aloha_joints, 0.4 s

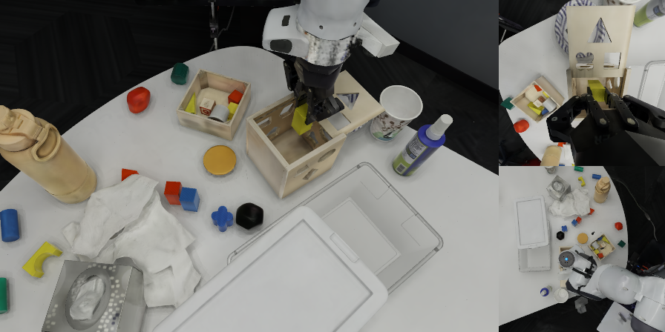R joints 12 29 -2 -128 2 158 63, 530 89 162, 0 0 -100, 83 56 0, 29. Camera 919 -13 704, -45 0 -89, -2 100 0
[0.205, 0.504, -0.037, -2.239, 0.039, 2.750, 1.094, 0.33]

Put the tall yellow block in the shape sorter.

[0.183, 0.708, -0.015, -2.130, 0.052, 2.842, 1.078, 0.00]
